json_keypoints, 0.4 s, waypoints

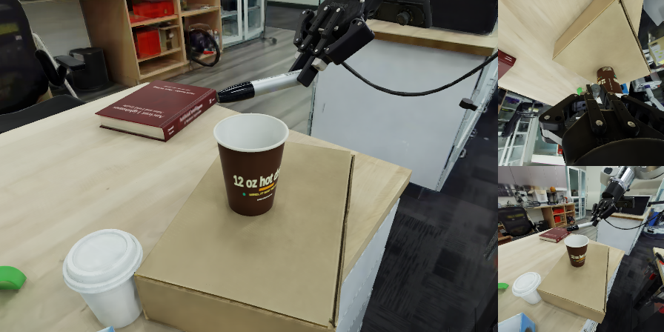R 549 169 219, 34 54 -77, -82 57 3, 20. Camera 393 626 381, 39 -74 -56, -89 -46 -1
{"arm": {"points": [507.9, 104.4, 312.0, 565.2, 157.5, 218.8, 532.0, 180.3, 220.1]}}

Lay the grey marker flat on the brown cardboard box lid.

{"arm": {"points": [506.7, 96.7, 207.0, 558.3, 155.1, 115.2, 541.5, 166.5, 115.3]}}
